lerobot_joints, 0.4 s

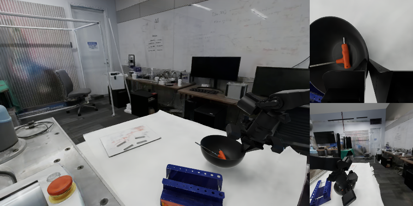R joints -5 114 87 -44 -2 45, 449 -37 103, 32 -1 -95, -73 -64 -24, 2. Camera 234 530 490, 78 -53 -34, -57 -82 -2
{"j1.pos": -5.4, "j2.pos": 114.5, "j3.pos": 86.7, "j4.pos": -43.6, "j5.pos": -1.5, "j6.pos": 45.1, "grip.pos": 2}

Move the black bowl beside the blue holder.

{"j1.pos": 2.8, "j2.pos": 130.7, "j3.pos": 111.2, "j4.pos": -51.9, "j5.pos": 3.6, "j6.pos": 61.1, "grip.pos": 0}
